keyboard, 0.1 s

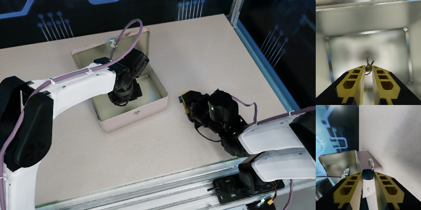R 87 622 424, -52 37 77, 24 93 -29, 23. L -113 650 457, -9 91 40, 95 -5 32, 14. Camera 702, 0 84 54, 100 0 0

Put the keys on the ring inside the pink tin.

R> x23 L> x6
